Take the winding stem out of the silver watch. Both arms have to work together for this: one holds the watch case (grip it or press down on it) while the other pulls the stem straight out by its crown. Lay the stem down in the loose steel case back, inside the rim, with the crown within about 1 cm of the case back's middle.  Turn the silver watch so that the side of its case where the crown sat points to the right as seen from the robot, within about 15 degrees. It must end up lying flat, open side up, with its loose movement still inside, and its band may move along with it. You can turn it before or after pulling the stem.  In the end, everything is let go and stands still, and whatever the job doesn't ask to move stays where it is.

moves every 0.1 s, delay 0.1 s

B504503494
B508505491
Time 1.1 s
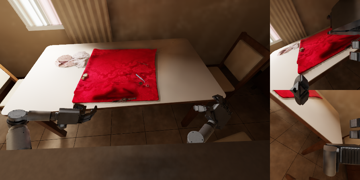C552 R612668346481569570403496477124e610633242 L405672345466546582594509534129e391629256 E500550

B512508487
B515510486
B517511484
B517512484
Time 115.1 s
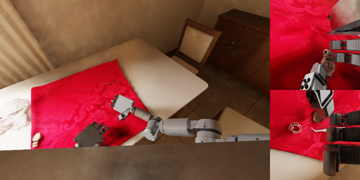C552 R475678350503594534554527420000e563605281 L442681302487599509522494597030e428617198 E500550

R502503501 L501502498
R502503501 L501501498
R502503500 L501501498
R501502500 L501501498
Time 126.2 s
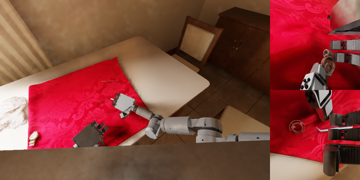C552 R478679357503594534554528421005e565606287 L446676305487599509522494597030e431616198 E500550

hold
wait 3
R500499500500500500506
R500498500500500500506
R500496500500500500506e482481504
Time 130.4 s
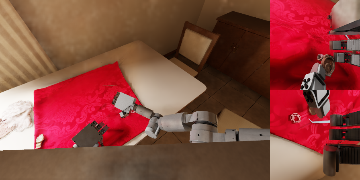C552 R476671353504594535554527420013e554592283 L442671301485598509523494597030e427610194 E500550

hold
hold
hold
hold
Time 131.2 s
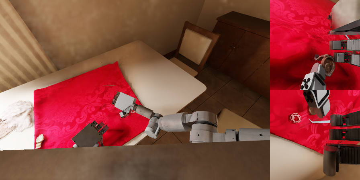C552 R476671353504594535554528420013e554592283 L442671301485598509523494597030e427610194 E500550

hold
hold
hold
hold
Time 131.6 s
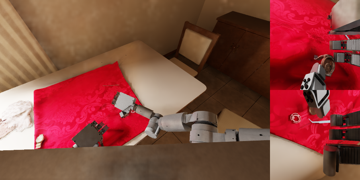C552 R476671353504594535554528420013e554592283 L442671301485598509523494597030e427610194 E500550

hold
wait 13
L499502497501500498500
L497504494501500496500
L495506492501500495500
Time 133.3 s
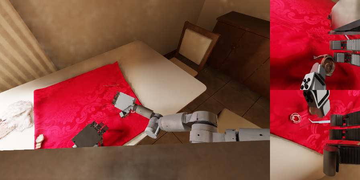C552 R476671353504594535554528420013e554592283 L442671300489599510523493597030e426611194 E500550

L493507491501501495500
L492507491500501495500
L491505492500500496500
L491504493499500497500
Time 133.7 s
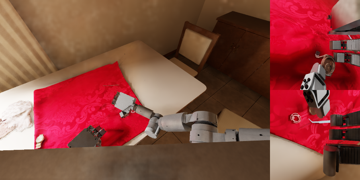C552 R476671353504594535554528420013e554592283 L438675296496599510523491597030e422612194 E500550

L492503494
L493502495499500498500
L494503496
L494503496
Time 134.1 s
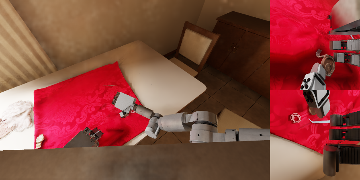C552 R476671353504594535554528420013e554592283 L435676293498600509523492597030e419613193 E500550

L494502496499500499500
L495502496499500498500
L495502497
L496501498500500499500
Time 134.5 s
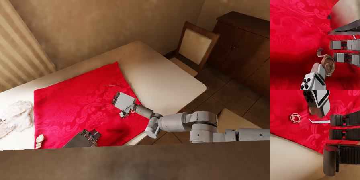C552 R476671353504594535554528420013e554592283 L433677292500600508523492597030e418613193 E500550

L497501498
L497500498499501499500
L497500498
L497501499
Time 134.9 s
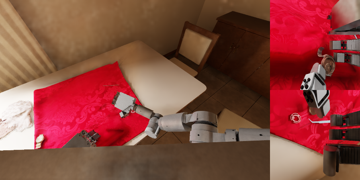C552 R476671353504594535554528420013e554592283 L432678291501600507524493597030e416614193 E500550

L497501499
L497501498
L498500498500500499500
L498500499
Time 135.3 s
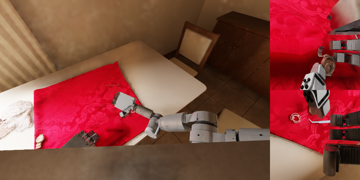C552 R476671353504594535554528420013e554592283 L431678290502600507523493597030e415614193 E500550

L498501499
L498501499499500499500
L498500499
hold
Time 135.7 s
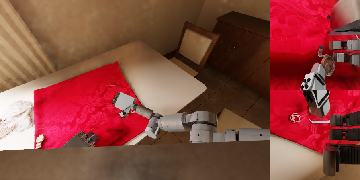C552 R476671353504594535554528420013e554592283 L430679289503600506523493597030e414614193 E500550

L499500499
L498500499
L498500499
L498501498
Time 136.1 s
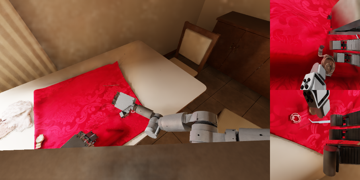C552 R476671353504594535554528420013e554592283 L429679289503600506523493597030e414614193 E500550

L498501498
L499500499500500499500
hold
hold
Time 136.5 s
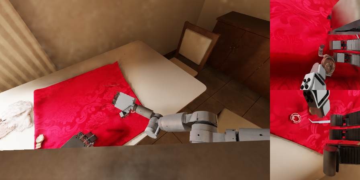C552 R476671353504594535554528420013e554592283 L429679289504600506523493597030e414615193 E500550

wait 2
L503501502
L506503505499500500500
L509504507498500499500
L511504508
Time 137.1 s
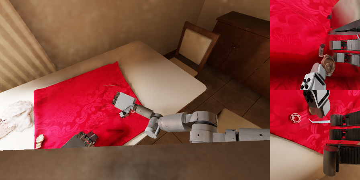C552 R476671353504594535554528420013e554592283 L431680290504600505523494597030e414615194 E500550

L511504508499500499500
L507502504
L507502505499500500500
L509503506498500499500
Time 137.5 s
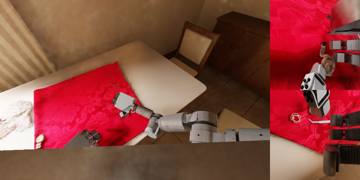C552 R476671353504594535554528420013e554592283 L434681293505600504523495597030e416616196 E500550

L509503506
L507503506
L506503505499500500500
L507503505
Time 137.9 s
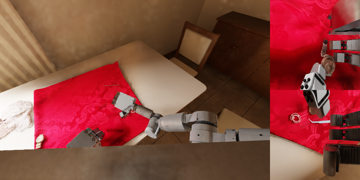C552 R476671353504594535554528420013e554592283 L438683295506600502523497597030e417617199 E500550

L507502504499500499500
L505502504
L505502504
L505501503
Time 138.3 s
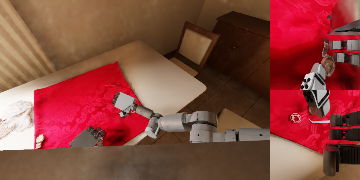C552 R476671353504594535554528420013e554592283 L440684297507600500523498597030e418617200 E500550

L503501502
L502501502499500500500
L503501502
L503501502
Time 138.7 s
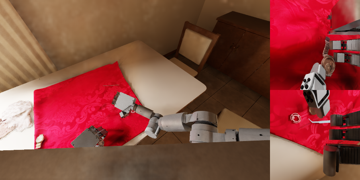C552 R476671353504594535554528420013e554592283 L441685298507600500523499597030e419617201 E500550

L503501502
L503501502499500499500
L503500502
L502500502
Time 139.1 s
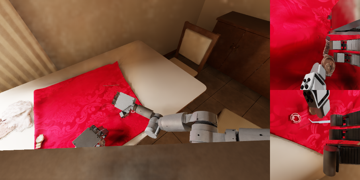C552 R476671353504594535554528420013e554592283 L442685299508600499523499597030e419618202 E500550

L502501501
L502501501
L502500501
L502500501
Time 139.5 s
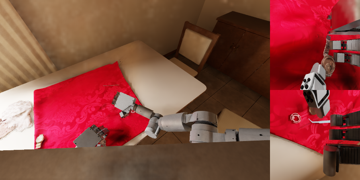C552 R476671353504594535554528420013e554592283 L443685299508600499523499597030e420618203 E500550

L501500501
L501501501
L502501502
L502500502
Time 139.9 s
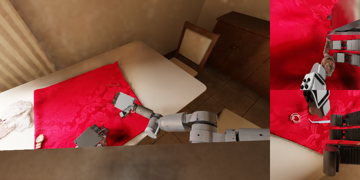C552 R476671353504594535554528420013e554592283 L444686300509600499523499597030e420618203 E500550

L502500501499500500500
L502501501
hold
hold
